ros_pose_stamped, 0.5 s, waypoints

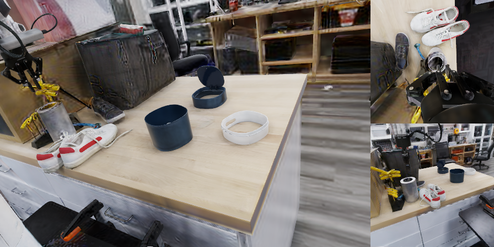R 416 496 241, 6 0 -100, -98 18 -6, 20. Camera -24 -415 431, 72 52 -47, 48 -85 -21
pose: {position: {x: 0.4160, y: 0.4957, z: 0.2413}, orientation: {x: -0.639, y: 0.768, z: -0.018, w: 0.024}}
gripper: {position: 0.0195}

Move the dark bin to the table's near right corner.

pose: {position: {x: 0.4465, y: 0.4135, z: 0.2320}, orientation: {x: -0.353, y: 0.935, z: -0.016, w: 0.017}}
gripper: {position: 0.0202}
